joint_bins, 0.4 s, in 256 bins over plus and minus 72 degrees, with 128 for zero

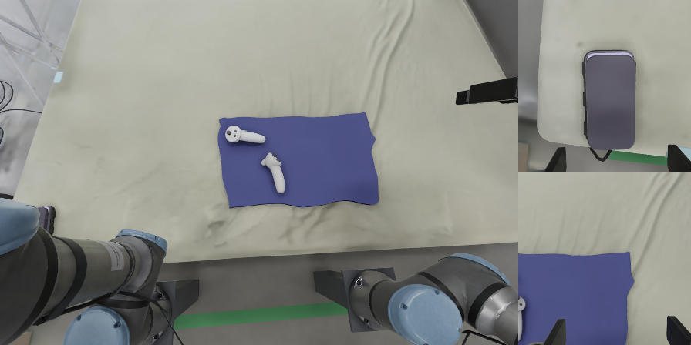R joints -70 -53 -111 -77 82 15, 374 -381 452, 51 2 -86, 3 -100 -1, 87. L joints -14 -84 -124 -62 90 68, 225 690 154, 0 0 -100, 14 -99 0, 87. Camera 137 28 756, 35 -5 -94, -5 -100 4

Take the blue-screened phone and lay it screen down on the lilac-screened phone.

128 128 128 128 128 128 255 128 128 129 127 128 128 255
